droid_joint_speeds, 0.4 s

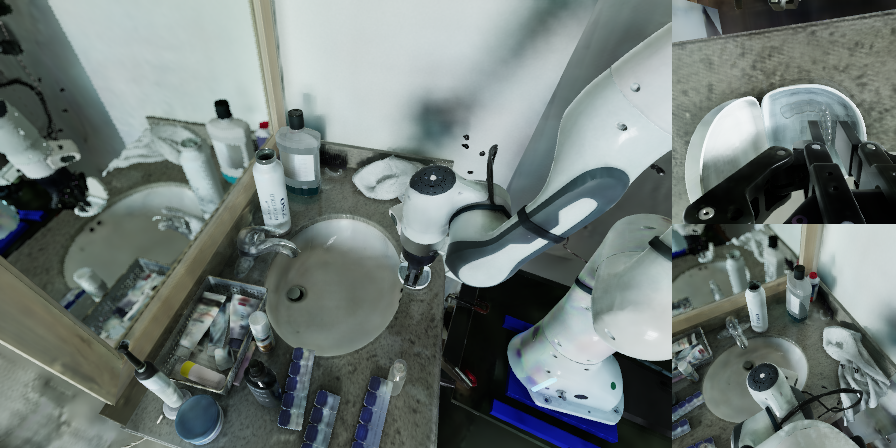R joints -10 -13 5 -168 -18 152 9, 319 -42 21, -5 -15 -99, -4 99 -15, 17. Camera 293 451 700, 30 -61 -73, -90 -44 0

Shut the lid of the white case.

[0.10, -0.40, -0.06, 0.04, 0.24, -0.43, -0.16, 0.79]
